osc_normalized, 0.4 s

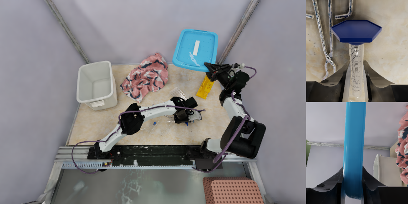R 409 -300 331, 91 41 8, 8 2 -100, 17. L 201 -174 30, -2 -33 -94, -100 5 0, 19. Camera -108 -23 859, 48 3 -87, 0 -100 -3

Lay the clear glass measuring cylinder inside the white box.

[0.000, 0.000, 0.000, 0.000, 0.000, 0.000, 1.00, 0.081, 0.149, 0.229, 0.027, 0.021, 0.112, 1.00]
